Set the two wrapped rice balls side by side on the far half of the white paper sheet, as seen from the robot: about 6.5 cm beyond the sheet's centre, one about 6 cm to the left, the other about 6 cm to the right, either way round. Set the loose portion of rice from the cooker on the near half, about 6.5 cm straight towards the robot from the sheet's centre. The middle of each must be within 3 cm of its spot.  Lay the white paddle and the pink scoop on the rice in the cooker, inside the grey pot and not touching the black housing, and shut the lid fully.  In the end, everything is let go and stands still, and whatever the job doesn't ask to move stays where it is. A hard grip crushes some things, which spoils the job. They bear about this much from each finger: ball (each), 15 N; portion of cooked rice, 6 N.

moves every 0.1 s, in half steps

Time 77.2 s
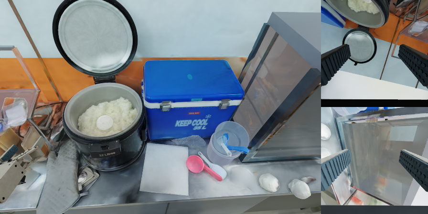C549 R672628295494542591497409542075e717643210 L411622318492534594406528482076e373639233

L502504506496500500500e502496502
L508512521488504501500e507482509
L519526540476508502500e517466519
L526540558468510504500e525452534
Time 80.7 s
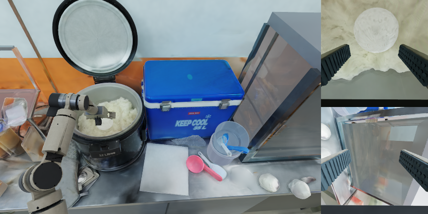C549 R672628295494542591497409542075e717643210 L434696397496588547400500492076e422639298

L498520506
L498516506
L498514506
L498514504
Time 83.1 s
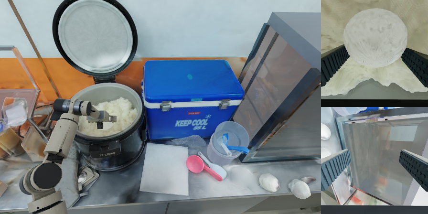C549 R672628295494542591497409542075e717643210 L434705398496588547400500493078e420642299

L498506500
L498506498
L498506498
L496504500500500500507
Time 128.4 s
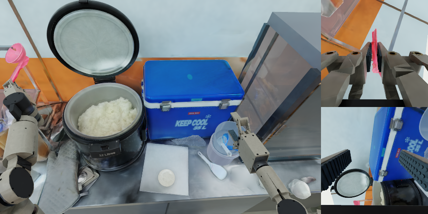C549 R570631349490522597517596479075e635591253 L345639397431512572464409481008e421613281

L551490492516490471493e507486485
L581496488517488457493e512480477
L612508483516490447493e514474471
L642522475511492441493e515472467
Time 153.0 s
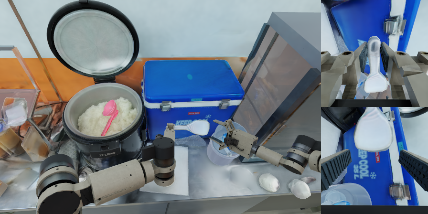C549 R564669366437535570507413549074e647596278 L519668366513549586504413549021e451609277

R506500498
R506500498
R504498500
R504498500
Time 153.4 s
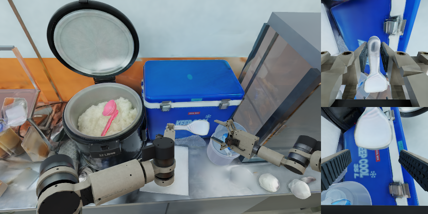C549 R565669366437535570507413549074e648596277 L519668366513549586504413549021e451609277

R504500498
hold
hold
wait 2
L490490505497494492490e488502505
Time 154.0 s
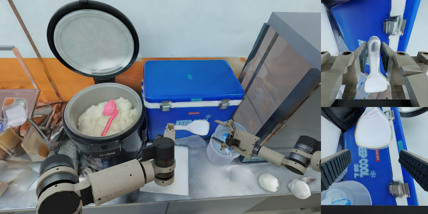C549 R566669366437535570507413549074e648596277 L519667366513549586502413549021e449609278

L456468521488480473490e455508515
L413448537476462448490e418518526
L372444544463450429490e387534531
L340456540454444418490e367550530
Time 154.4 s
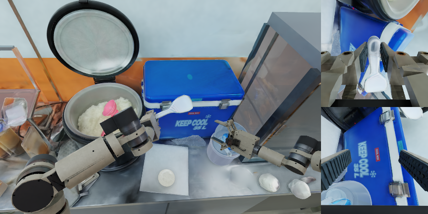C549 R566669366437535570507413549074e648596277 L497657373511563577452435559021e432615282

L321472528450444414490e362564519
L320488514452450414490e367572508
L337498501458458423490e384572495
L370502494469470439490e415560489
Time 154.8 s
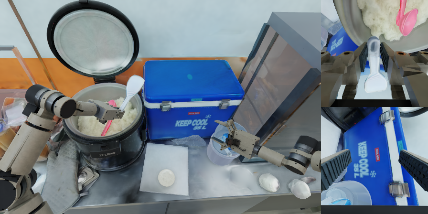C549 R566669366437535570507413549074e648596277 L461655376529575560411497546021e407628284

L422500494483484463490e449538490
L470500498493494485490e482514497
L494500500
hold
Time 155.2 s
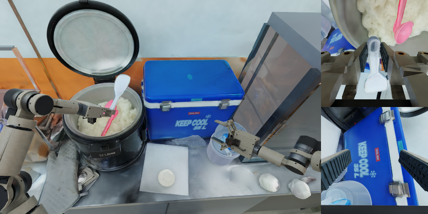C549 R566669366437535570507413549075e648596277 L454655375534574557410510541021e402632284

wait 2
L495524508496500504490e505506508
L485584519481504509490e520524530
L474644526469510512490e536544551
L472670522467512511490e544558558
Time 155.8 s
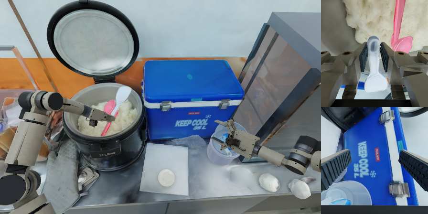C549 R566669366437535570507413549075e648596277 L450676379532584543411511545021e407638290

L477654510471510512490e540560549
L486602501479508508490e532542533
L496540500492504503490e513516513
L498508500
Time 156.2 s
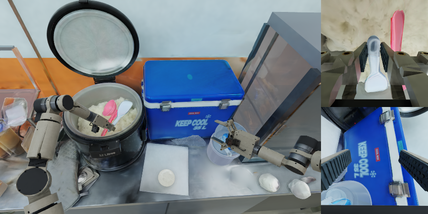C549 R566669366437535570507413549075e648596277 L448694380529590531413512548021e413645296

hold
hold
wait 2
L500512502500498498490
L500522502
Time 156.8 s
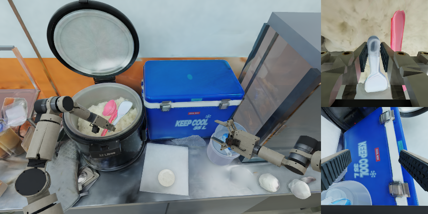C549 R566669366437535570507413549075e648596277 L448695380529590532412512547021e411646296

L500516500
L500504500
hold
L500500498500500500519
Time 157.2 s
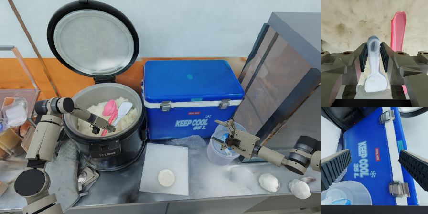C549 R566669366437535570507413549075e648596277 L448697380530590532412512547021e411646296

L500500498500500500519
L500500500500500500516
L500500500500500500506
L502500500
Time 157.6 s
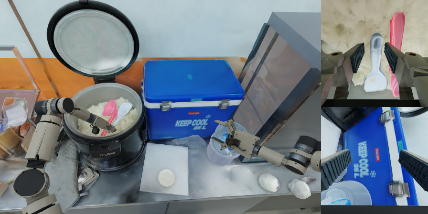C549 R566669366437535570507413549075e648596277 L447697380529590532412512546035e410646296

L502500498
hold
L500488500
L500476500
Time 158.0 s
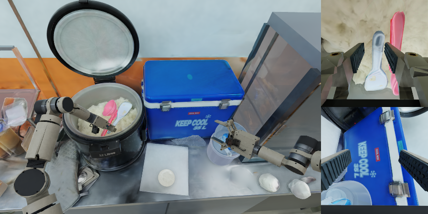C549 R566669366437535570507413549075e648596277 L447695380530590532412512546036e411646296

L502472500
L500472502
L500476502
L500478500500500500539
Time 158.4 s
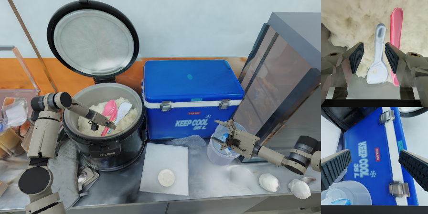C549 R566669366437535570507413549075e648596277 L448689380530590532412512547042e415643297

L500474500500500500539
L500472502500500500528
L500472502500500500510
L500484500
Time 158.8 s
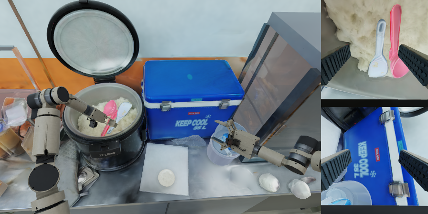C549 R566669366437535570507413549075e648596277 L448684380530590531412513547076e420642298

hold
hold
hold
hold
L496500506502498502500e496498498
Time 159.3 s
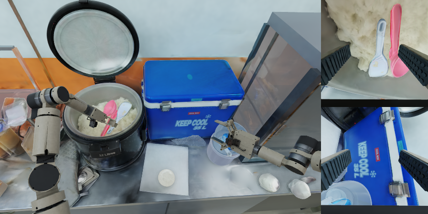C549 R566669366437535570507413549075e648596277 L448684380529590532412512546076e421642298

L487496517506494504500e496494496
L474492530509486509500e496488494
L461484543513480515500e497480492
L448476552519476517500e497474490
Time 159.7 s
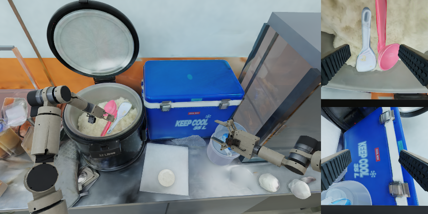C549 R566669366437535570507413549075e648596277 L441681388517589543407501536076e420638297

L437468559525472518500e491474485
L433456565529470518500e493470483
L427446567531470518500e497464482
L423436562535472519500e494464479
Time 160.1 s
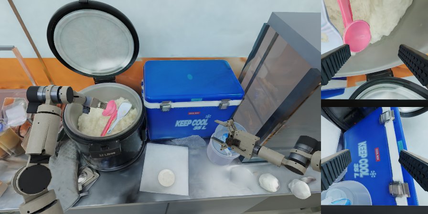C549 R566669366437535570507413549075e648596277 L425671403493577563402482512076e419632293

L423426558539474517500e490464475
L432422553539478513500e490464475
L436420543539482511500e492466473
L445422536539486509500e490466473
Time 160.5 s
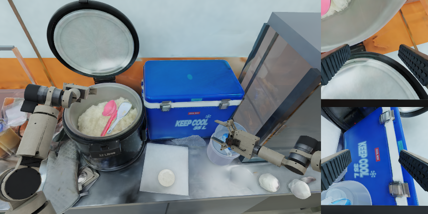C549 R566669366437535570507413549075e648596277 L411653414476553581404473489076e417624288

L454426527536490505500e492468473
L464434519534494503500e492470473
L473442514530498502500e492474473
L481452507526502500500e492476475
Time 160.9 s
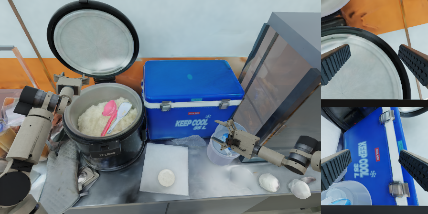C549 R566669366437535570507413549075e648596277 L404640418472531591405475480076e415618282

L488462501522504496500e492478475
L492472497516504495500e492482479
L496478498512504497500e493488483
L498486498510504497500e495490488
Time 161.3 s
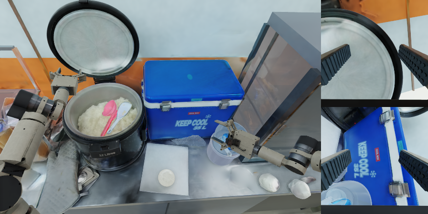C549 R566669366437535570507413549075e648596277 L403634418476520595404481480076e414615278

L498494498506502498500e497494492
Le498498496
hold
hold
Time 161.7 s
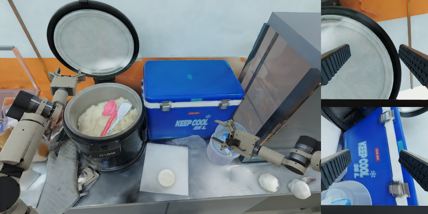C549 R566669366437535570507413549075e648596277 L403633418477519595404481480076e413615278

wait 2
L496496502502500498500e496502500
L487488509508502497500e494506504
L474480520517502493500e493510510
L464472525523502492500e495514514
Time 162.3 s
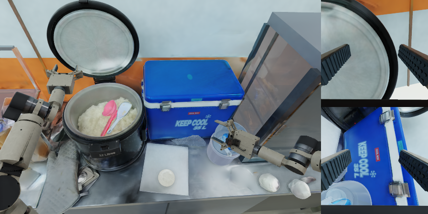C549 R566669366437535570507413549075e648596277 L399629421479510597403487480076e412616279

L460468525527504492500e495518516
L460466521529508490500e493520517
L465468515529512492500e491522517
L473472508527514494500e491522517
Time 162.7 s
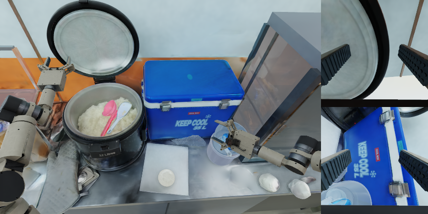C549 R566669366437535570507413549075e648596277 L392621425487489599401498486076e411620283

L480480500522516496500e491520515
L490488497518518497500e493520515
L496494496514516497500e493518513
L500498494510512499500e495514510
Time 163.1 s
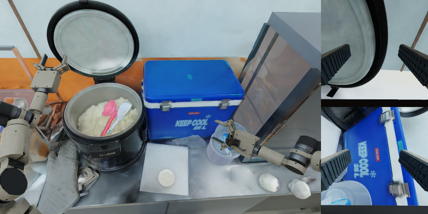C549 R566669366437535570507413549075e648596277 L391618424499476597400501499076e409624286

L500500496504508500500e498508506
Le498502502
hold
hold
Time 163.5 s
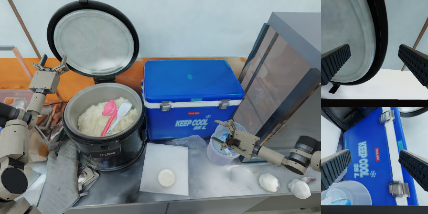C549 R566669366437535570507413549075e648596277 L391618424501476597400501501076e409625286

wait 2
L498500504e500504504
L497500514e507512513
L496500524e516524525
L500500532e521532534
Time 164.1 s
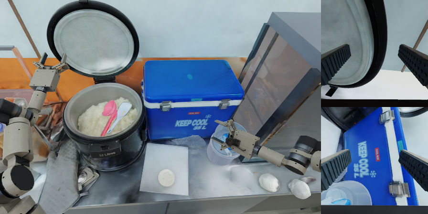C549 R566669366437535570507413549075e648596277 L390617427501475597400501501076e411629290

L503498534e525540538
L509494533e525542536
L516492529e524540532
L516492521e520534524
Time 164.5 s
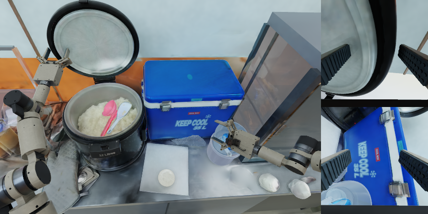C549 R566669366437535570507413549075e648596277 L392616434501476597400501501076e416637297

L513496511e511520513
L506500504e504506504
hold
hold
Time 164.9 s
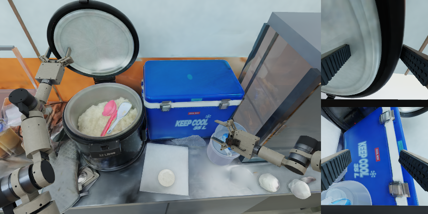C549 R566669366437535570507413549075e648596277 L393615435501476597400501501076e417639298

hold
hold
L500500500500500500495
L500500500500500500495
L502500500500500500495
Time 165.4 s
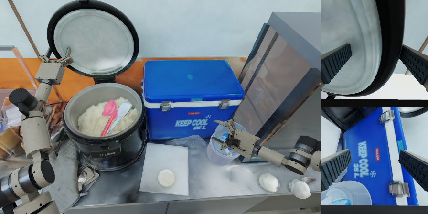C549 R566669366437535570507413549075e648596277 L393615435501476597400501501073e417639298

L500500500500500500492
L500498500500500500492
L500500500500500500492
L500500500500500500492
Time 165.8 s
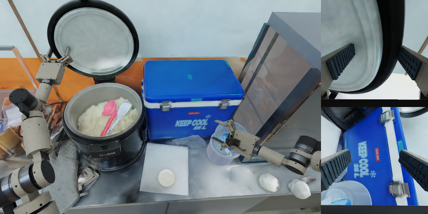C549 R566669366437535570507413549075e648596277 L393615435501476597400501501064e417639298

L500500500500500500492
L500500500500500500492
L500500500500500500492
L500500500500500500492
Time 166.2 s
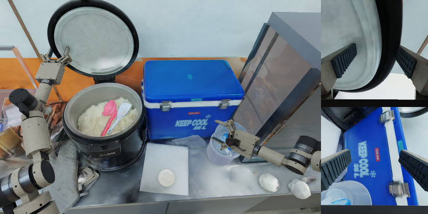C549 R566669366437535570507413549075e648596277 L392615435501476597400501501060e417639298

L500500500500500500495
L502500500500500500506
hold
hold
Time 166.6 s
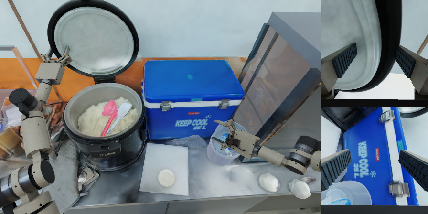C549 R566669366437535570507413549075e648596277 L392615435500476597400501501059e417638298

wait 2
L503500492500500500508
L503500486
L503498482
L503500482
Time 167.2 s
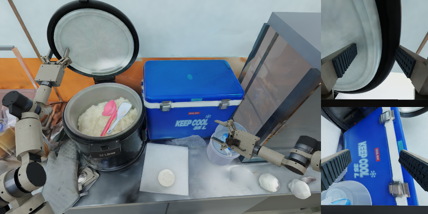C549 R566669366437535570507413549075e648596277 L393616432500476597400501501059e413633294

L505500482
L505502482
L503502482
L503502482
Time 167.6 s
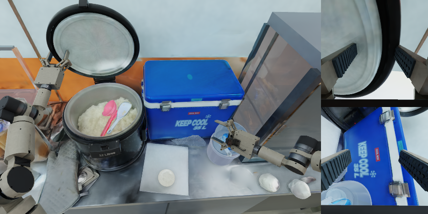C549 R566669366437535570507413549075e648596277 L394617428500476597400501501059e409629289

L503502482
L503504484
L503504484
L503504484
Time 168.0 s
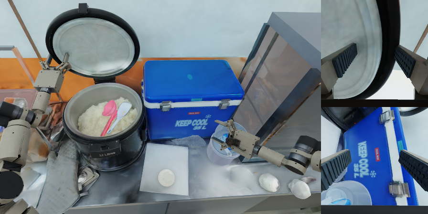C549 R566669366437535570507413549075e648596277 L394618424500476597400501501059e405627285

L495502486
L489502489
L489502491
L491504491
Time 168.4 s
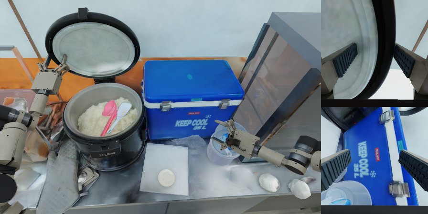C549 R566669366437535570507413549075e648596277 L393618422501476597400501501058e402627282

L495504488
L497506486
L497502486501514510500
L497498486502526520500
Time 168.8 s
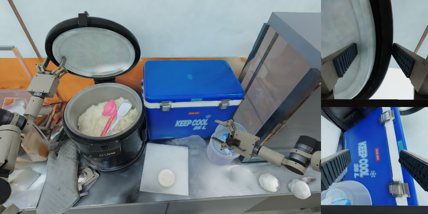C549 R566669366437535570507413549075e648596277 L393618419510475596400495509058e400628281

L495500488500526524500
L497502488500526524500
L497504482500520524500
L498508476500514524500
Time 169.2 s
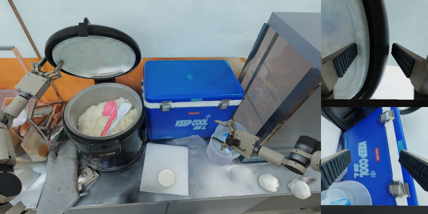C549 R566669366437535570507413549075e648596277 L393618415531478593406477526058e400634286

L499502482501508516500
L499502484501504514500
L502502476501506516500
L500502474501506516500
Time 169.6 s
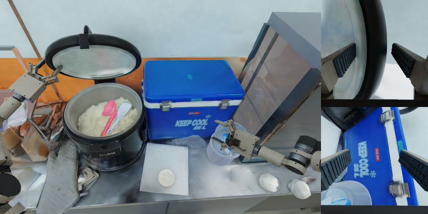C549 R566669366437535570507413549075e648596277 L394619410538482591411466531058e399635286

L502502474503504518500
L504502474504504520500
L506502474504506520500
L503502484503504512500
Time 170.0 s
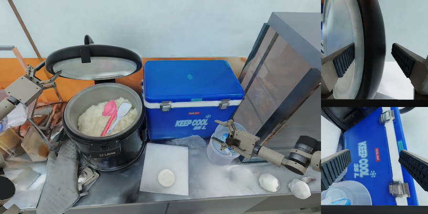C549 R566669366437535570507413549075e648596277 L395620405544486589418453533058e397633283

L503502484501504512500
L508504477503506518500
L508504475504506520500
L506502480503504514500
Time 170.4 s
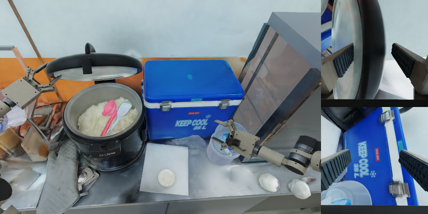C549 R566669366437535570507413549075e648596277 L397622401549490587427442535058e396632282

L505502482503504514500
L508506477505504518500
L508508475505504518500
L508502479503504514500
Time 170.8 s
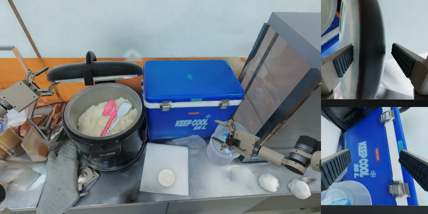C549 R566669366437535570507413549075e648596277 L398623396553495585436432536058e395629279

L506506480505504514500
L508508477507504519500
L508508477505504518500
L508506479505504516500
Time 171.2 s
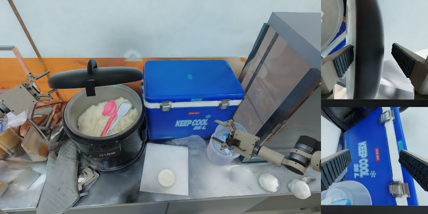C549 R566669366437535570507413549075e648596277 L400626391556499583447422535058e395626276

L508510479505502514500
L508510477505502512500
L508508477505502512500
L506510478505502512500
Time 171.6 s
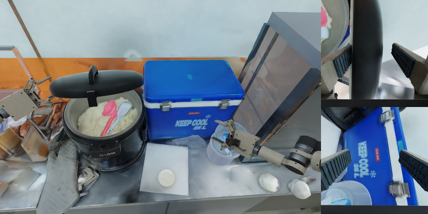C549 R566669366437535570507413549075e648596277 L402629386558502582457416533058e394622271

L506510478507500513500
L506512478507500513500
L508510479505500512500
L508514481505500512500
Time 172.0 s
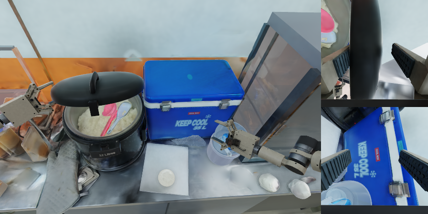C549 R566669366437535570507413549075e648596277 L403632382557505582466411529058e393619265

L508514481507500511500
L506516480505500508500
L506516480505502510500
L505514484505502508500
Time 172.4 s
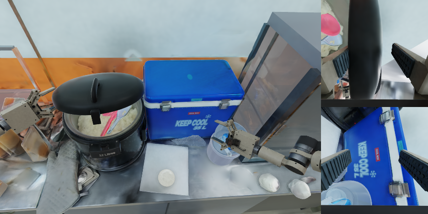C549 R566669366437535570507413549075e648596277 L405636378558506582474407525058e391617260

L507516485506502506500
L507518485505502508500
L505518484505500508500
L505514486505500508500
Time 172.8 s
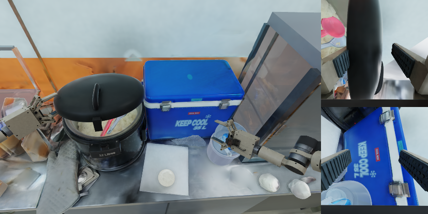C549 R566669366437535570507413549075e648596277 L406640375558506581480404521058e389617257

L505516486505502508500
L505520486505502508500
L505520484505502508500
L505516486506502506500
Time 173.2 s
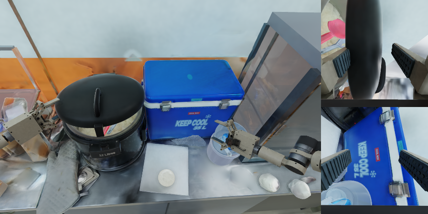C549 R566669366437535570507413549075e648596277 L407645372559507581487402517058e388617255

L505516488506502504500
L505520488506502506500
L503522488506500506500
L503522490506500504500
